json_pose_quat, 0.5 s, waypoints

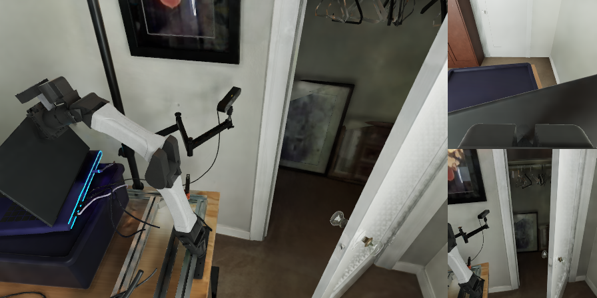R 106 469 403, 14 91 -38, 99 -15 0, 0. Camera -514 -141 892, 78 7 -62, 9 -100 0
{"arm": {"position": [0.106, 0.469, 0.403], "rotation": [0.362, -0.629, -0.542, -0.424], "gripper": 0.000}}

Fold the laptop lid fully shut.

{"arm": {"position": [0.095, 0.549, 0.366], "rotation": [0.366, -0.620, -0.562, -0.408]}}
